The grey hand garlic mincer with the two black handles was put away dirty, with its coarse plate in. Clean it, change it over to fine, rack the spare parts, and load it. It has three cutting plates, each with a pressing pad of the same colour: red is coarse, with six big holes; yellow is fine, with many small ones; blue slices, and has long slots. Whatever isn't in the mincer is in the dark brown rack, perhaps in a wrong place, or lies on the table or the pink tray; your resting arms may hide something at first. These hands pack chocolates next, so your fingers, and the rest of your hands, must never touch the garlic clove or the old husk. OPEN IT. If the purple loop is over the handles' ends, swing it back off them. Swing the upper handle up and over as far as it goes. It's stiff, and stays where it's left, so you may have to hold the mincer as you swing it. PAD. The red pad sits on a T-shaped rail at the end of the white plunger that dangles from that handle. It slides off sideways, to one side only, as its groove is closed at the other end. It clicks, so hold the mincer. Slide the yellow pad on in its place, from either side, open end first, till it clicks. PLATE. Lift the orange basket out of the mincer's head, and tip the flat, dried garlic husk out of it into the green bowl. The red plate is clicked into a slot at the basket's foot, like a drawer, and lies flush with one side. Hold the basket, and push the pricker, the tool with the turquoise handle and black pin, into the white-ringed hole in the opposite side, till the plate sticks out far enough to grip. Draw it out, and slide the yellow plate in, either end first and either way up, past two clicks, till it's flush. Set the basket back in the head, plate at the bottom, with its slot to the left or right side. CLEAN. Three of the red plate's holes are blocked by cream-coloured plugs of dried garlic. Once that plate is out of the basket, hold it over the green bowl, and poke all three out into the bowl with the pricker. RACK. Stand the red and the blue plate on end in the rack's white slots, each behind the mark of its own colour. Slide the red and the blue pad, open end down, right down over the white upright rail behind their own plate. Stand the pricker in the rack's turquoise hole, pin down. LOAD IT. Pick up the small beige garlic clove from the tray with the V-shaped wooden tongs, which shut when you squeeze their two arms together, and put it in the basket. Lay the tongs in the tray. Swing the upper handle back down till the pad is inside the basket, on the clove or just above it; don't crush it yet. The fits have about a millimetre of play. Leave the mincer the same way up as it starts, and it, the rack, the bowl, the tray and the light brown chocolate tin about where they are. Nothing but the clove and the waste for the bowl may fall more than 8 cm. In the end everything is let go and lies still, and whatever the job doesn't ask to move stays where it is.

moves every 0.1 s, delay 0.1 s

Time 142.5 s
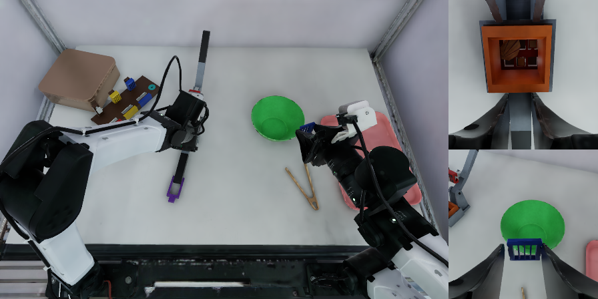C564 R546625324466511594594499534036 L475678340507585552598503481022

L525501474497500498490
L525501474497500499490
L525501473
L525501473497501499490
L517501480497500499490
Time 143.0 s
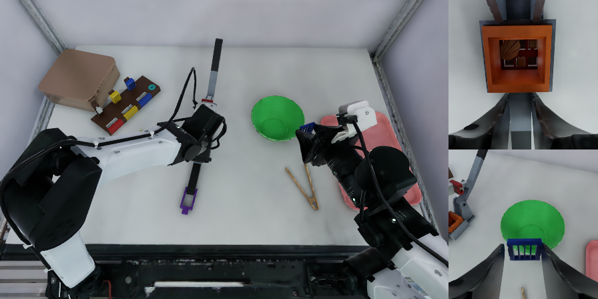C564 R546625324466511594594499534035 L485678331508585552598502481022

L515501482
L513501485
L514501484
L512501487
L511501489
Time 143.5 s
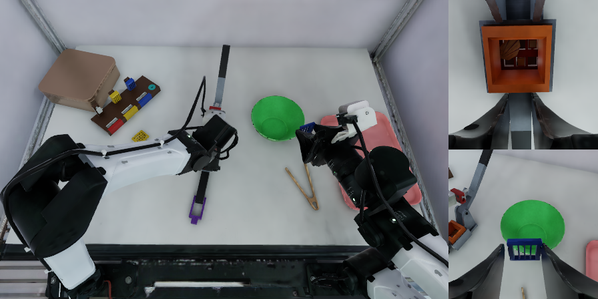C564 R546625324466511594594499534036 L490678326509585551598501482022

L510501491
L510501491
L512501490
L512501490498502500490
L513501491
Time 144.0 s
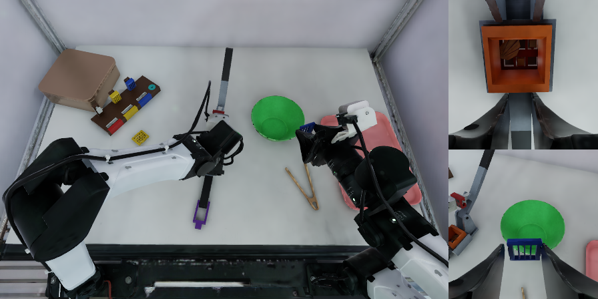C564 R546625324466511594594499534036 L493678323509585551598501482022

L511501493
L509501495
L508501497
L507500498
L507501498
